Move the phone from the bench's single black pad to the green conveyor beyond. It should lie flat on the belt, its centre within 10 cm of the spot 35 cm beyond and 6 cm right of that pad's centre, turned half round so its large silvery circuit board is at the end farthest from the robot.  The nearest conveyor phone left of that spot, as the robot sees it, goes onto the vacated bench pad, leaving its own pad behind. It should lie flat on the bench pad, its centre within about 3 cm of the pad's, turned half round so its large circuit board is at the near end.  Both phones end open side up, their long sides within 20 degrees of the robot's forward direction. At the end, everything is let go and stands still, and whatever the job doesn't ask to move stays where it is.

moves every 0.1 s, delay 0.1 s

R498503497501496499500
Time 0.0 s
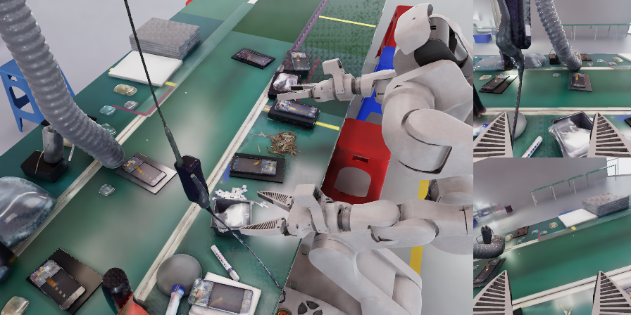C545 R540700533415537538549527583119e669659440 L505705404415536537540499592118e646630346

R495505493503492498500
R490508488504487497500e522517539
R488511486505483497500e524521550
R487512484506481496500
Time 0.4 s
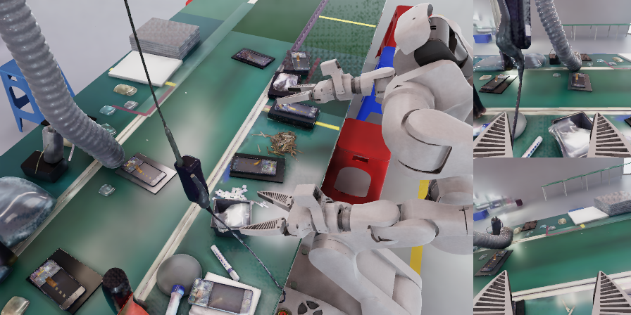C545 R539702530412538528538522590120e673664448 L505705404415536537540499592118e646630346

R487511483505481497500
R487510484505480498500
R487511485505480498500
R487511485505481497500
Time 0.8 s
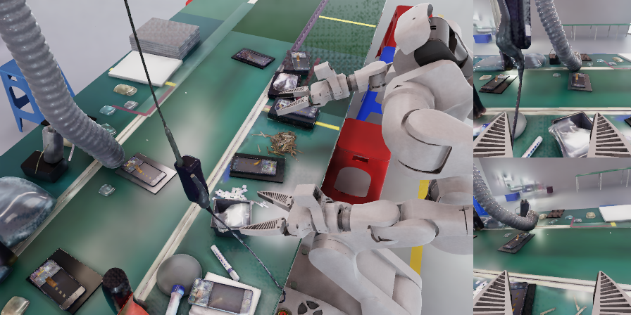C545 R535707524409541506512513598120e677672467 L505705404415536537540499592118e646630346

R488510486505481497500
R488510486505481498500
R488510487506481498500
R488508489507481498500
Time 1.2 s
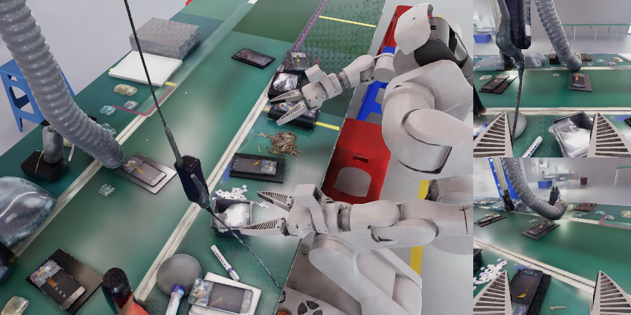C545 R531712518412545484486507599120e675677487 L505705404415536537540499592118e646630346

R488508491507481498500
R489509491507481498500
R489509490507481498500
R489509491508481498500
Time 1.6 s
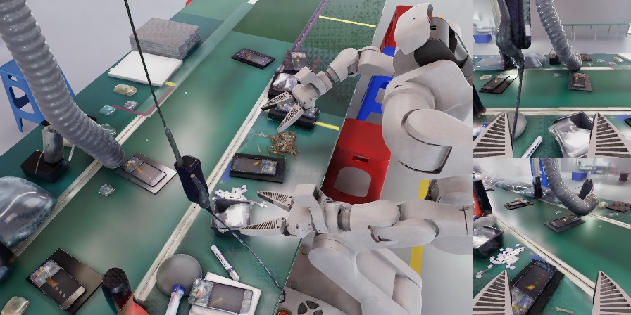C545 R527717513421550465460500592120e669679506 L505705404415536537540499592118e646630346

R489508492508481499500
R489507492508481499500
R489507493509481499500
R489507494510482500500
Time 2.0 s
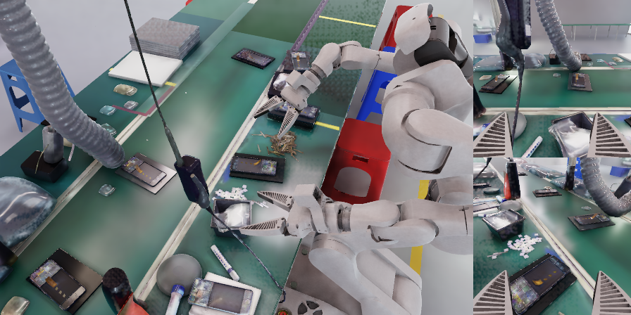C545 R524720509432555452439495579120e660679521 L505705404415536537540499592118e646630346

R489506496510482500500
R489505496509482500500
R488504498510482501500
R488503498510482502500e466481533
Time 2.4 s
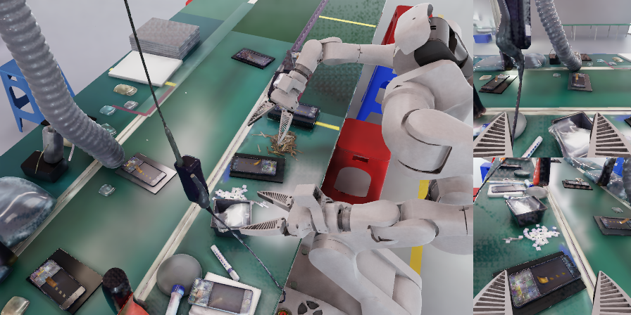C545 R521725504449563441418487556120e646675536 L505705404415536537540499592118e646630346

R487502499510482502500e465480531
R487500502510483503500
R486497502509483504500
R487498499508482503500e460496512
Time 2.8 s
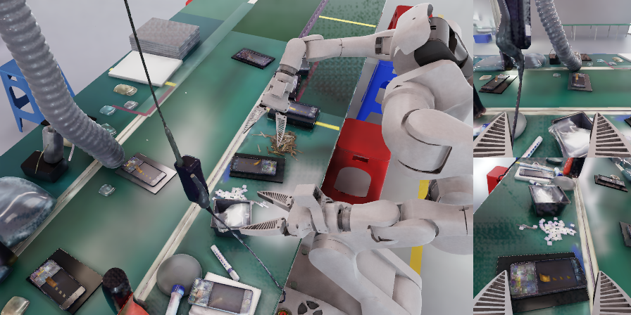C545 R519729502465570438407481531120e632671545 L505705404415536537540499592118e646630346

R486498498507482503500e458495511
R483495504508482504500
R484496501507482504500
R486497496506481504500
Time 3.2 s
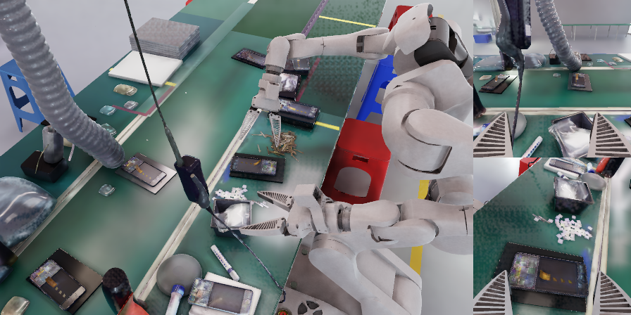C545 R517731500481576437402478504120e617670548 L505705404415536537540499592118e646630346

R488498497506481504500e461476514
R485494502507482504500
R482490505507483505500
R485492500506481505500
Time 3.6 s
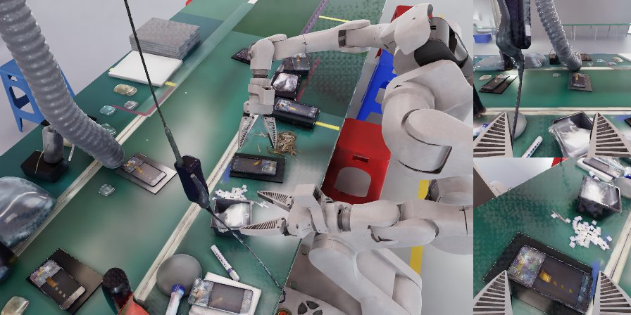C545 R516734498497580441406478475120e601664551 L505705404415536537540499592118e646630346

R486493499506481504500
R485491499506481504500
R485491498506481504500
R487493497506481504500
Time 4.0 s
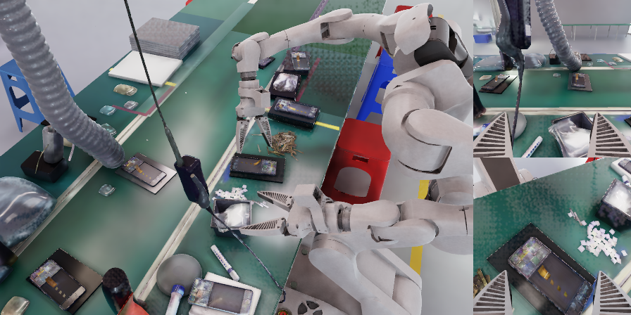C545 R514735498510585449417479449120e586656551 L505705404415536537540499592118e646630346

R488494497506481504500
R491496497507481503500
R492497497507481503500
R492497497507481503500
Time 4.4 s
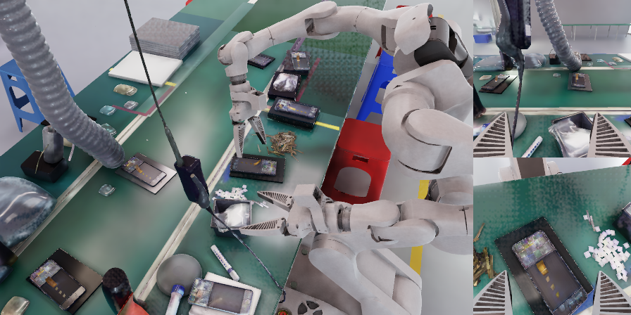C545 R511735497519589459431482430120e573649548 L505705404415536537540499592118e646630346

R493499498507481503500
R494499499508481503500
R495500499508481502500e475484481
R495500499508481503500
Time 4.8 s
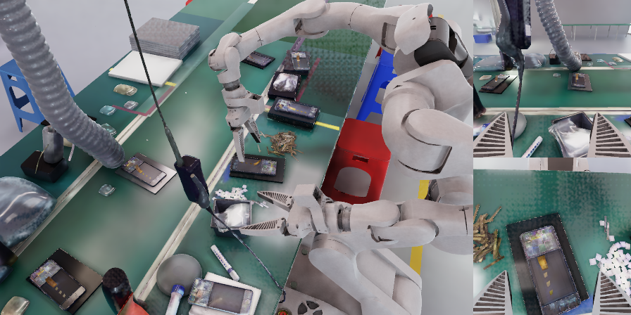C545 R510736496526593475456489411120e561643540 L505705404415536537540499592118e646630346

R493498498508481504500
R497499498507483503500
R499501499507484503500e486483487
R499500500504491502500e491484493
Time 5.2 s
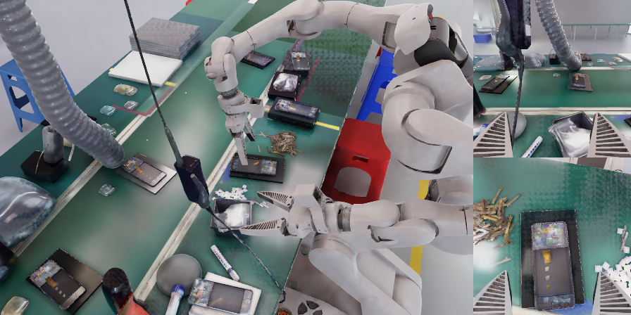C545 R508736495526596492479497402120e554639533 L505705404415536537540499592118e646630346

R496495498501497501500
R498498501
hold
hold
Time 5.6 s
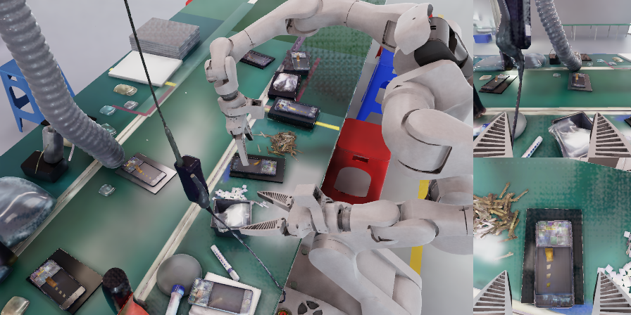C545 R507735495525597496484499401120e552636532 L505705404415536537540499592118e646630346

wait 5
R499509499500500500493
R499517499500499500493
R500523498500499500486
R500523496500500500488e495503491
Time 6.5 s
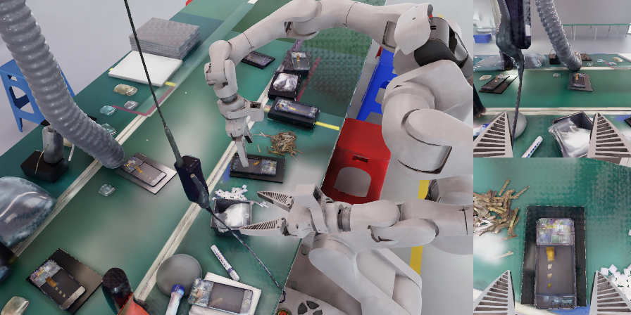C545 R507739496525597496485500401108e552638530 L505705404415536537540499592118e646630346

R501523496e494499491
R496519500
R497515500
R502514499
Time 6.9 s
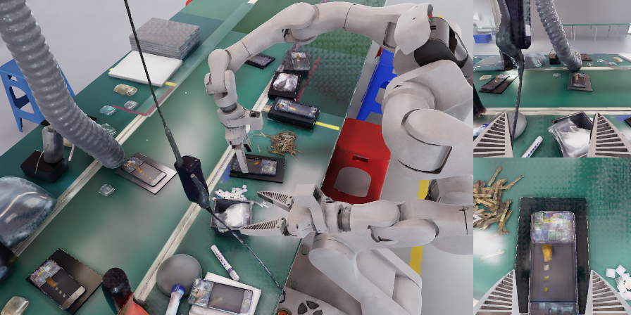C545 R506747495525597496484500401099e550639527 L505705404415536537540499592118e646630346

R502510498e498499496
R502507498e497496497
R498501499500499501493
R497500500500500501493
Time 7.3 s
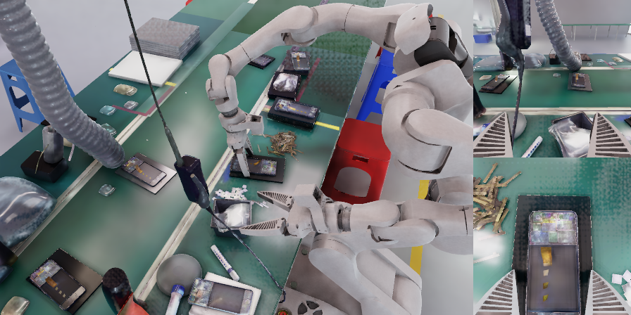C545 R508751494526597496485500401097e550640526 L505705404415536537540499592118e646630346

R498501501500500500486
R499501501500500500486
R501501500500500500486
R501502499500500500486
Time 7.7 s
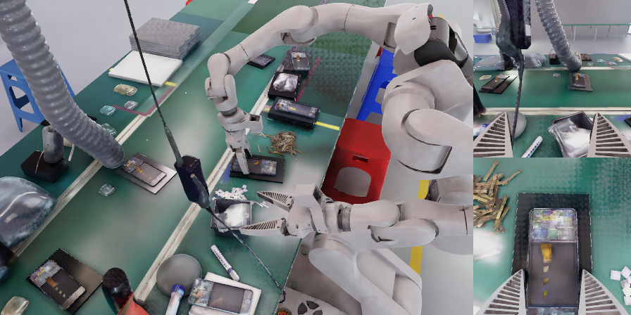C545 R507751495525597496485500401075e549640525 L505705404415536537540499592118e646630346

R500501500500500500486
R500501500500500500486
R500501500500500500493
R500501500500500500493
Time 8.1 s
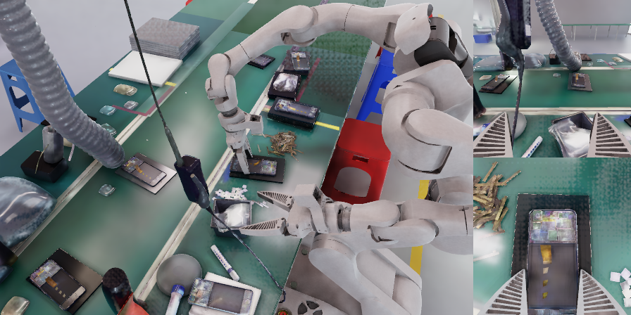C545 R507751494525597496485500401072e550640526 L505705404415536537540499592118e646630346

R500495500500500500493
R500490500
R500482500
R499475501
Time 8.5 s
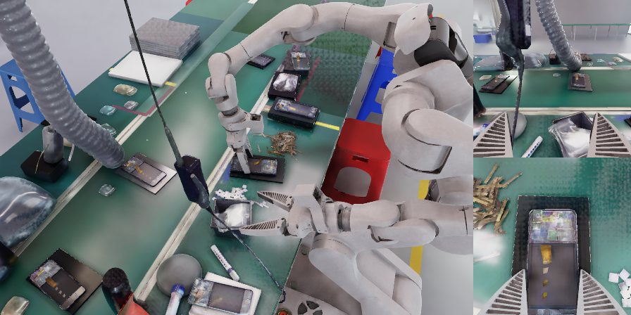C545 R508749494526597496485500401072e550638526 L505705404415536537540499592118e646630346

R498482501
R497492502e498489501
R499497500e498493499
R497496497
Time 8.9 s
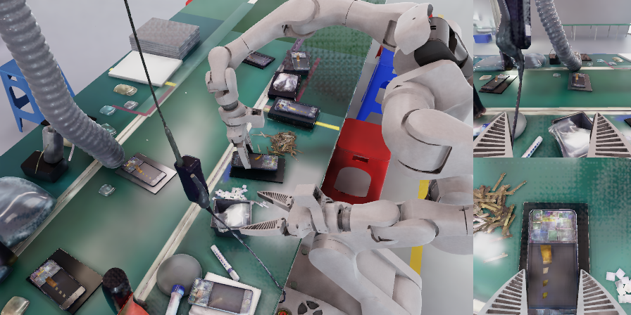C545 R508745495526597496485500401072e550634528 L505705404415536537540499592118e646630346

R498497498
R499497498
R499498498
R499498499
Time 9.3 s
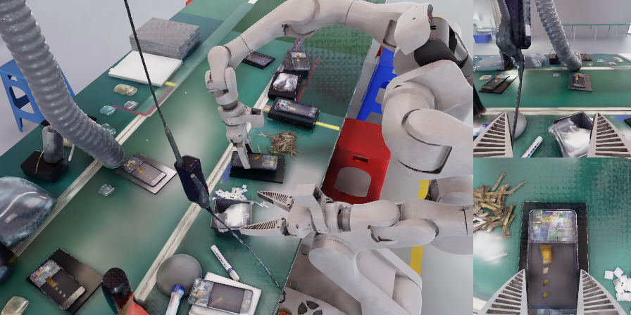C545 R507744495525597496485500401072e549633528 L505705404415536537540499592118e646630346

hold
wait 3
R497498502500504500490
R494495504500509500490
R490494511501515500490
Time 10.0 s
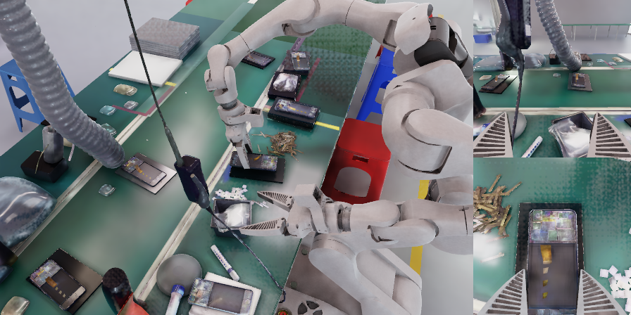C545 R507743494525597494481499402072e550633529 L505705404415536537540499592118e646630346

R487493515501518500490
R486492516501519501490e505487511
R486493516501520501490e505485512
R484491513501520501490
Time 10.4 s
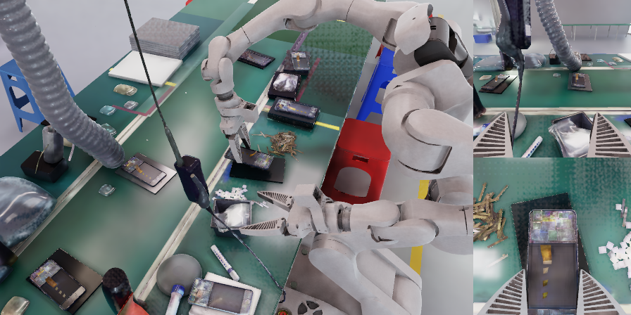C545 R503740498523597488457499410072e551630532 L505705404415536537540499592118e646630346

R486493513501520500490
R488495515501520500490
R489496515501520500490
R489497514501520500490
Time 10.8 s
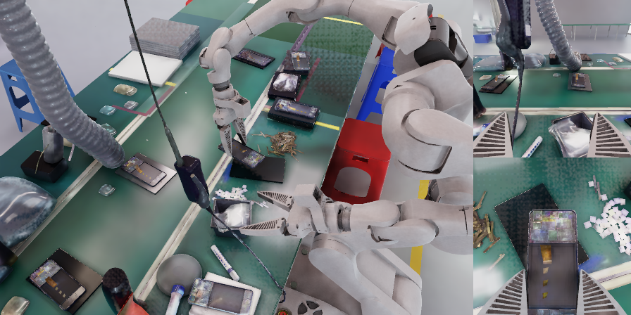C545 R497737502518597482433498426072e554626537 L505705404415536537540499592118e646630346

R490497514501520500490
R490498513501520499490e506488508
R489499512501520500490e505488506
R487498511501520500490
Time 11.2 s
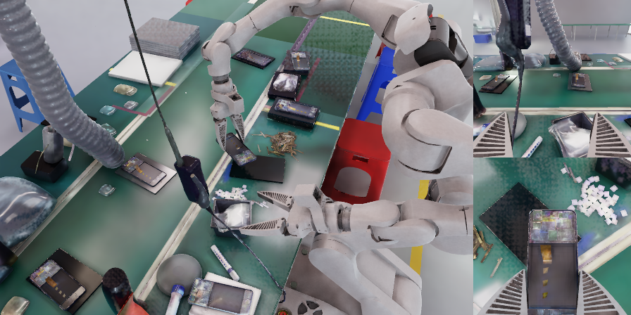C545 R493735506513597477415499448072e557623541 L505705404415536537540499592118e646630346

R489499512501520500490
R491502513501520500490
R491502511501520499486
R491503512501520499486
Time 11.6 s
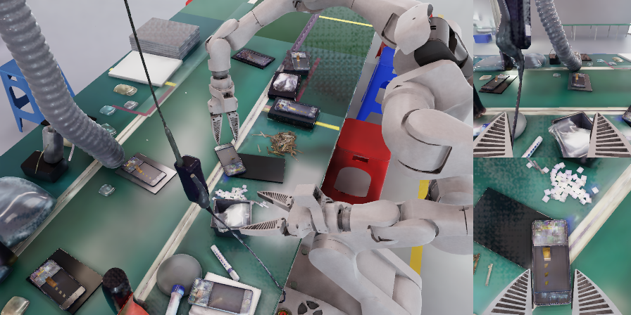C545 R488735509506597475403499474057e559620543 L505705404415536537540499592118e646630346

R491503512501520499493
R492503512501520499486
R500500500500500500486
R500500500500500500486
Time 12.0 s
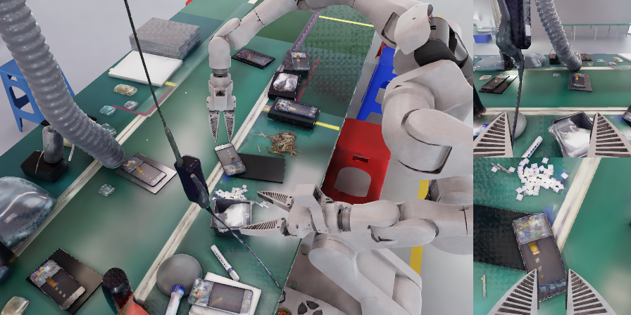C545 R485735511501597474400500498035e561619544 L505705404415536537540499592118e646630346

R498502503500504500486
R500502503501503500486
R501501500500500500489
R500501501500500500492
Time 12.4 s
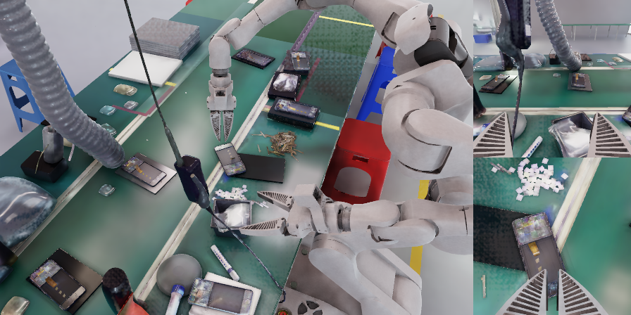C545 R485735511500597474400500499011e561619545 L505705404415536537540499592118e646630346

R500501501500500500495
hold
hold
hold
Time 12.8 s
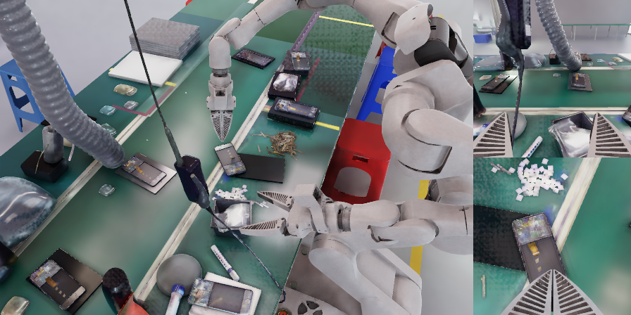C545 R485735511500597474400500499000e561620544 L505705404415536537540499592118e646630346

R501503500500498499540
R503505499500496499540
R505508496499493498540
R506511496499491498540
R506515495499489498540
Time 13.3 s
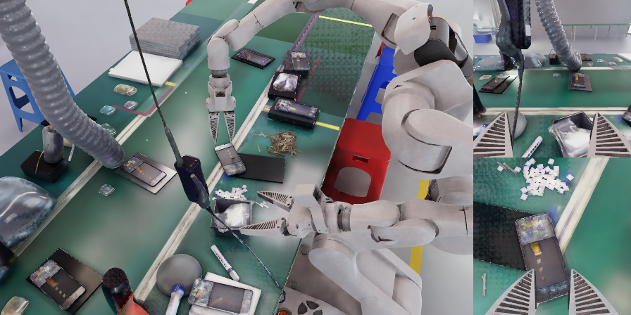C545 R486737511503596473400501493056e559623543 L505705404415536537540499592118e646630346

R508516494499488497538
R508518494499488497523
R508520494499488497510
R507521495499490497500
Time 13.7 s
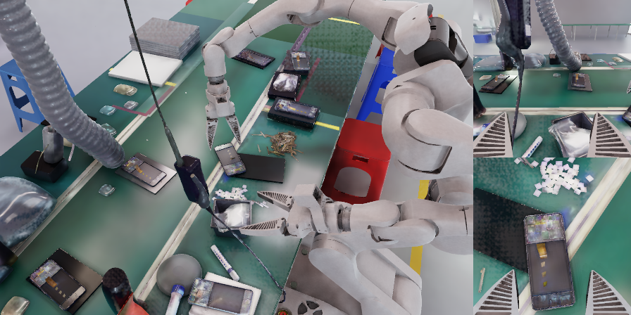C545 R487742509511595472403504477101e556631538 L505705404415536537540499592118e646630346

R506522496500492498500
R506519497500494499500e495519485
R505515497500496499500
R503510498
